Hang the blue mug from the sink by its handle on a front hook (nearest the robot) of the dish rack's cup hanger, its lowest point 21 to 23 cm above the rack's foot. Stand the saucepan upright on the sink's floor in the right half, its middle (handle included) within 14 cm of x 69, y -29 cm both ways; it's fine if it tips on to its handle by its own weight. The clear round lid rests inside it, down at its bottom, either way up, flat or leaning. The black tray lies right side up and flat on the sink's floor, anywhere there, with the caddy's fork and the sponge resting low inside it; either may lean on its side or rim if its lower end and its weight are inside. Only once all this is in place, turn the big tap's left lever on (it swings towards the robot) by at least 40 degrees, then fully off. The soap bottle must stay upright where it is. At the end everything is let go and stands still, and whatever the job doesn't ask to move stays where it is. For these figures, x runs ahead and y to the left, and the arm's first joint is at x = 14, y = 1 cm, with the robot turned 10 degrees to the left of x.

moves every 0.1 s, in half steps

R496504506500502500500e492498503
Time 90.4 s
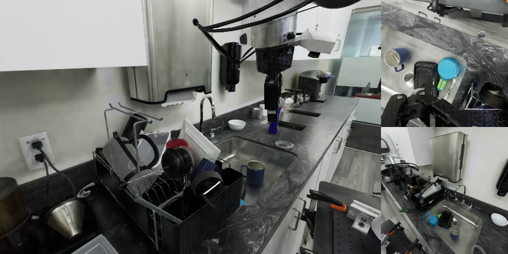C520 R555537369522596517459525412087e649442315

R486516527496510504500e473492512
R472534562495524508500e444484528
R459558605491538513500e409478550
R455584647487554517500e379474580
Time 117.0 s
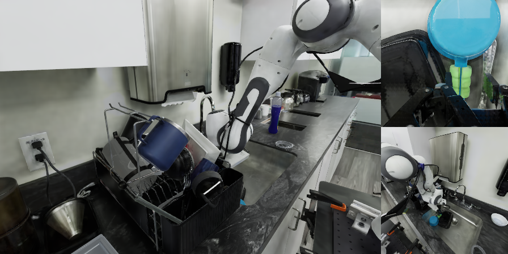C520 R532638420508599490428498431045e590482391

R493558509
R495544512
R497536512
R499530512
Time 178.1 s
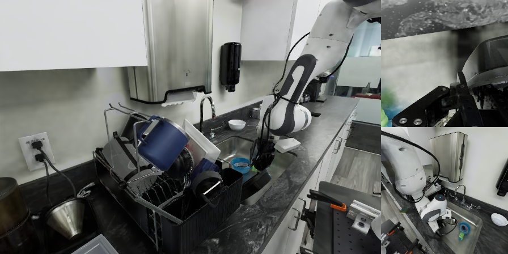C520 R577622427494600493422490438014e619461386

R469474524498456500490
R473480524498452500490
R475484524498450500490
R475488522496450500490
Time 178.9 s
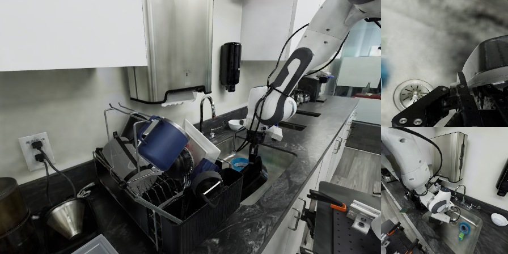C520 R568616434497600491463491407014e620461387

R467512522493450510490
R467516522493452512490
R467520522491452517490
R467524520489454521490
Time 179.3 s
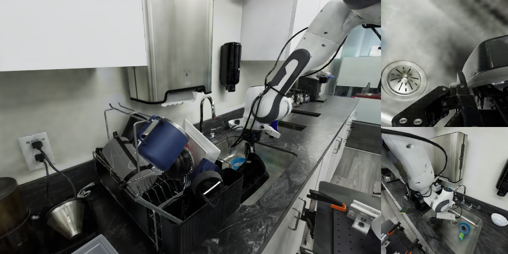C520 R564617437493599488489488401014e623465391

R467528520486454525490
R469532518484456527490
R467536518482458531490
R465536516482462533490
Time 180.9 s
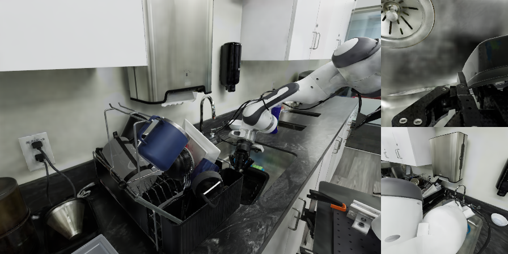C520 R555636445467578447569482430014e643510412

R470544500491498511490
R474534502492500507490
R480532501494500504490
R486530499
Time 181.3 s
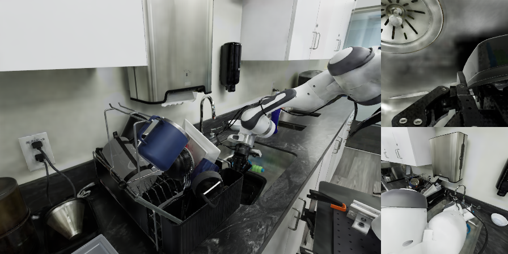C520 R553641445465576446570483430014e642517412

R488532499
R490534497
R490530497
R490530497
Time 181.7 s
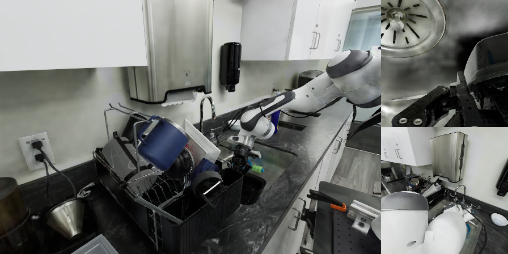C520 R553643446464576446569483430014e641519412

R492534497
R492538495
R492536495
R492534495
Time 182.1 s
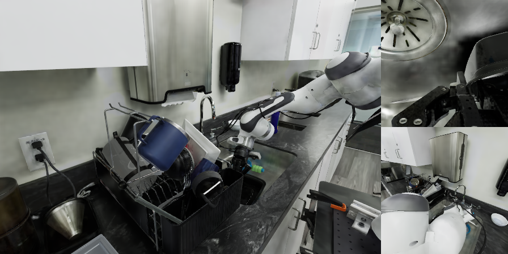C520 R553644446464576445569482430014e640520413

R492530495
R492528495e476512502
R492526495
R492526495
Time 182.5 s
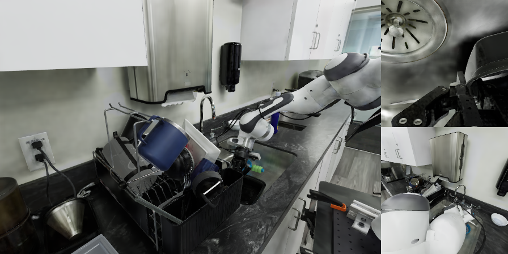C520 R553645445464575445570482431014e639521413

R492520497
R494514500
R494506502
R496502504
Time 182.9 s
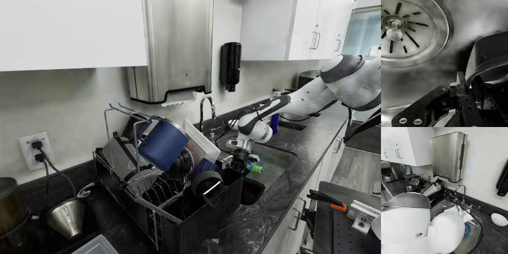C520 R552648445465575444571482432014e637522413

R498500504
R498498504
R496498504
R496498504
R498498504
R498498502
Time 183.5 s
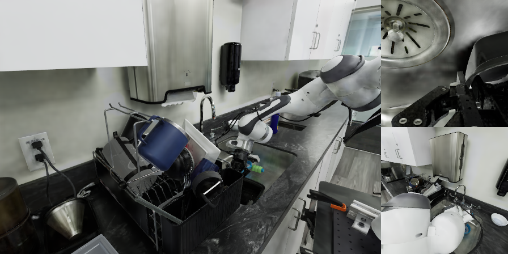C520 R552648445465575444570482431014e637522413

hold
hold
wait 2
R500498500500500500524
R500498500500500500524
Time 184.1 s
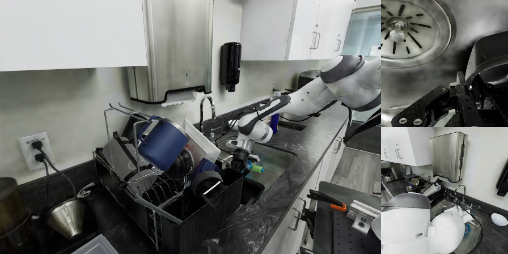C520 R551648446464576445570483431019e637522413

R500498498500500500523
R503494492498498498514
R505492492498496498505
R506492494
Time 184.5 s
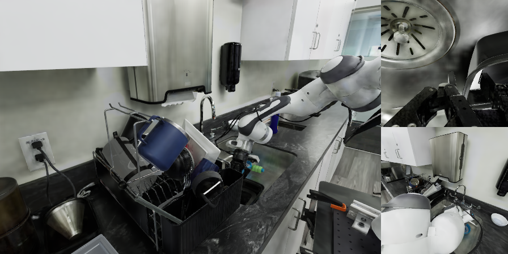C520 R551649446463576446570484430038e637522413

R506492494
R506492494
R506492494
R504492496
R504494498
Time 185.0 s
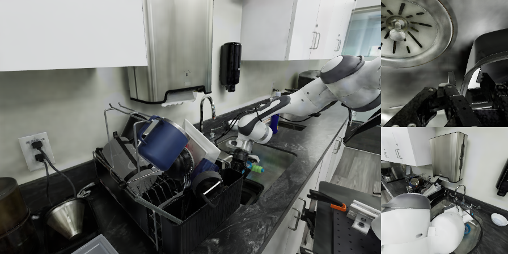C520 R551648445464575445570483431038e637522413

R504496500
R509480507
R513466513
R518436525
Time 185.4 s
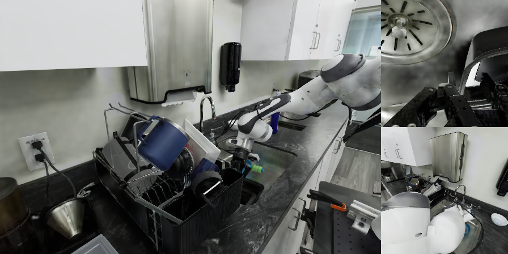C520 R552645446465575445571483432038e638520413

R524414531
R526390524500506498500
R527376514500512494500
R525366480503524486511
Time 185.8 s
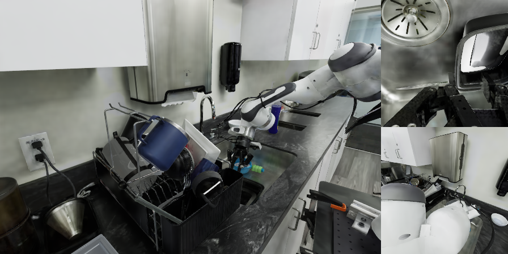C520 R555633452465576446571484431038e641513412

R521362449505532480511
R519362421506542476517
R520364403510546471509
R525366396512550469518
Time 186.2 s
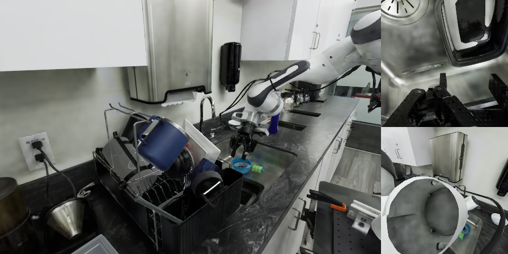C520 R555610445464582455556481420059e648489404

R531368394512552467510
R535368397514554465517
R540370401516554463509
R542374407518554463517
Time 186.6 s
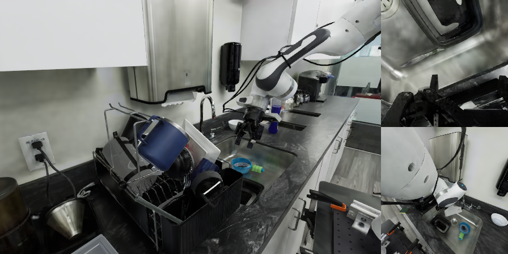C520 R556592432465587464538478410078e649466390

R543382421518552463509
R544422443516542467507
R544468473514530473500
R536500494511520481500
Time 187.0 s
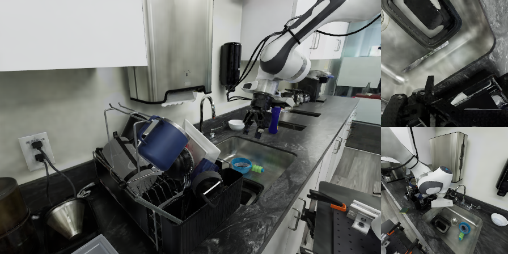C520 R560576420474593475519479404087e640446364

R519504509507516491500
R503498518506514500500
R493492520504514504500
R487490519504512506500
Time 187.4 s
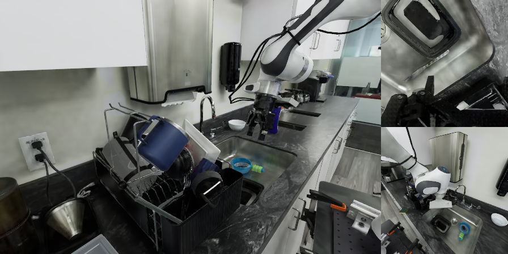C520 R563577420477594477516480403087e636444360

R487492515502510504500
R491496509502506502500
R492498505
R494498500
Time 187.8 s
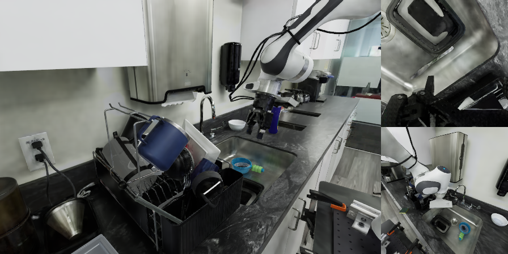C520 R561576422474594479512482402087e637444360

hold
hold
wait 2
R500502498e498500500
R497506492500500496500e494500500
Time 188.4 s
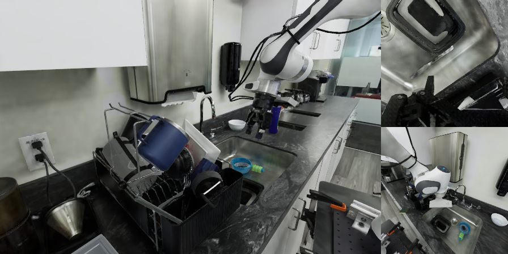C520 R561576421474594479512482402087e636444360

R497510484498500494500e488500501
R494518474497502490500e478498499
R496524464495502486500e470498496
R495528456495504482500e464496494
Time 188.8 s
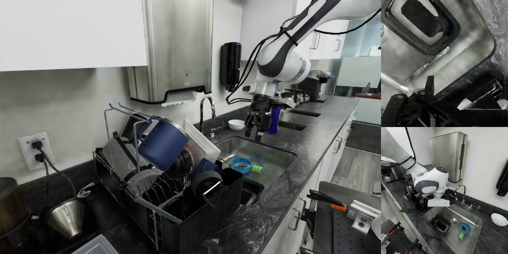C520 R559578417477595478510479403087e633444359

R495532450497504478500e457496489
R496532444498504476500e451494483
R500532440500504472500e448494475
R502530438502506470500e446494467
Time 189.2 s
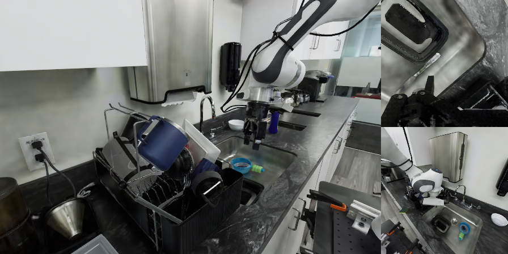C520 R556582409485596476505476403087e628443358

R506528437504506470500e445492461
R508522437508508467500e449492453
R510518437510508467500e452492445
R510512437514508469500e458492439
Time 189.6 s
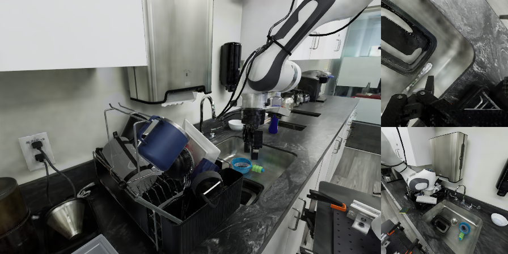C520 R553586397498598478496478403087e619442352

R510504437516510471500e468490432
R510496437518510473500e477490427
R510490439520510475500e489490425
R510486439523512476500e499490424
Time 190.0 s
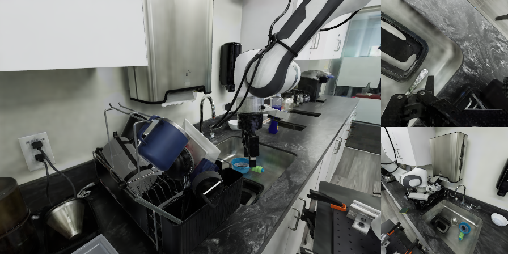C520 R550585387506599486488487402087e615441342

R510482437523512480500e511492427
R508478435521512485500e524492430
R506474431521512489500e534492436
R505470429519512491500e544494443
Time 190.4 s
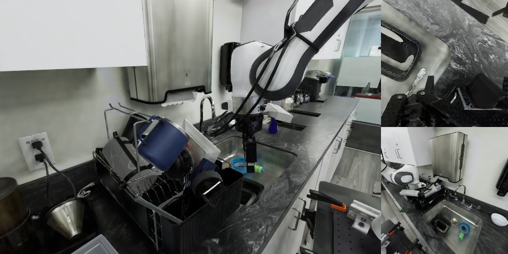C520 R545580376509599495480497402087e618440332

R505470428518512495500e553494450
R507470425516512497500e558496460
R511472423514512497500e562496470
R515476423510512499500e565498482
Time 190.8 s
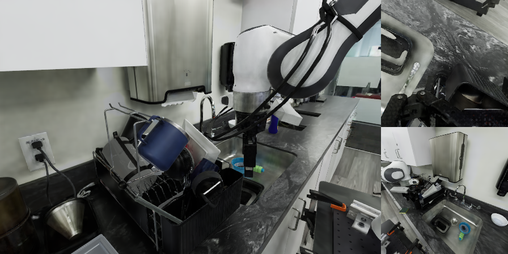C520 R541575365506600501474503404087e624439326

R519478423508512499500e564498492
R521482424504510500500e562500502
R525486426504510498500e559500510
R528490432502508498500e553502517
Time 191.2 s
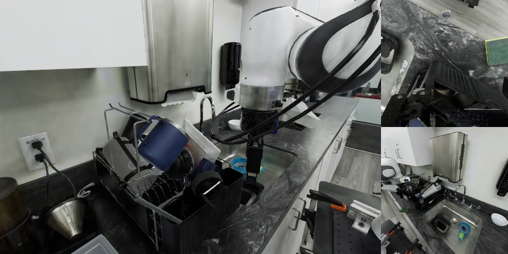C520 R538569349500600502467502406087e635439325

R530494436500508496500e547502521
R532496444500506496500e542502525
R533500452500506494500e536502526
R536504462500504494500e530502526
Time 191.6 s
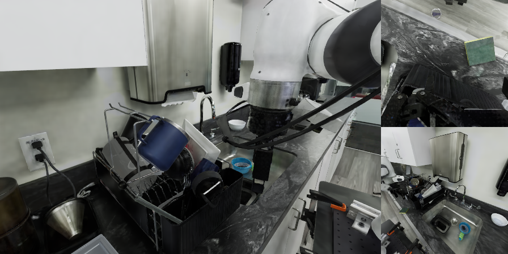C520 R538566338497600500463498407087e641439328

R536506472501504492500e524502523
R535510484501502492500e515502519
R534512496503500490500e509502513
R530514506503500490500e503500510
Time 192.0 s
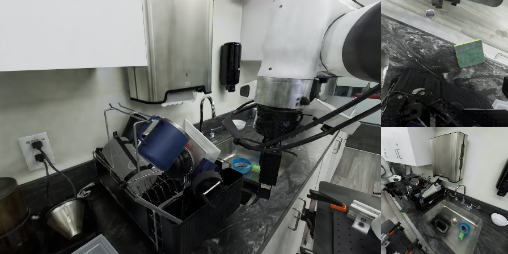C520 R539565332495600498461496408087e644440330

R529516514505500490500
R529518516505498490500
R529518516505498490500
R529518516505498490500
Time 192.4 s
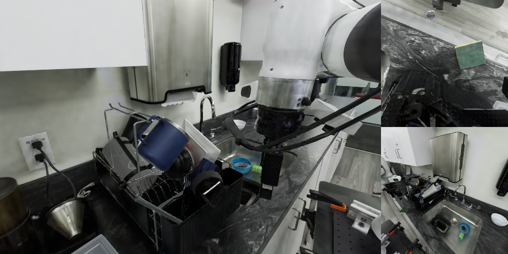C520 R540566333496600498461497408087e645440331

R523514513505498490500
R515510509504500494500
R506504504
hold
